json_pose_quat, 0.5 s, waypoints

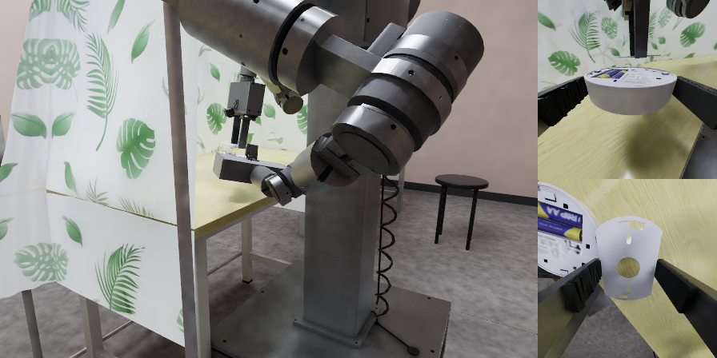R 249 26 138, 10 13 -99, 83 -55 1, 58. L 179 112 104, 78 -63 0, -62 -76 -22, 93. Camera -369 835 278, 52 -82 -24, -84 -54 0
{"right": {"position": [0.249, 0.026, 0.138], "rotation": [0.035, -0.878, -0.472, -0.076], "gripper": 0.058}, "left": {"position": [0.179, 0.112, 0.104], "rotation": [0.161, 0.636, -0.310, 0.688], "gripper": 0.093}}

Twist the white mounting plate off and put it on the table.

{"right": {"position": [0.314, -0.041, 0.072], "rotation": [0.007, -0.874, -0.486, -0.015], "gripper": 0.054}, "left": {"gripper": 0.079}}
